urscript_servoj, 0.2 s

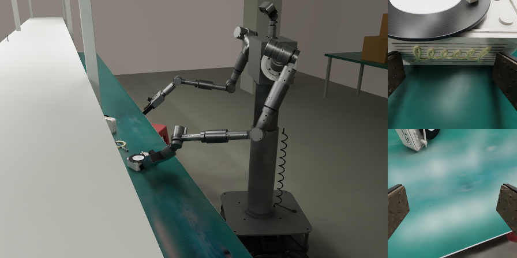R joints 114 -100 -66 -77 10 51 -5, 739 -414 118, 74 -1 -67, -2 -100 0, 78. L joints 63 100 -84 -61 -55 40 51, 683 237 24, 49 -60 -62, -77 -63 0, 78. Torso joints 255. Base. Camera 543 1927 835, -5 -94 -34, -100 6 0
servoj([1.9907, -1.7503, -1.1540, -1.3432, 0.1774, 0.8860, -0.0918]) # right
rq_move(1) # right
servoj([1.0920, 1.7398, -1.4717, -1.0679, -0.9599, 0.7020, 0.8936]) # left
rq_move(0) # left
set_torso([0.255])
set_base([0.000, 0.000, 0.0000])

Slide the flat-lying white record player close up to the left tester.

servoj([1.0638, 1.7485, -1.4677, -1.0387, -0.9525, 0.6928, 0.8842]) # left
set_base([0.000, 0.000, -0.0007])
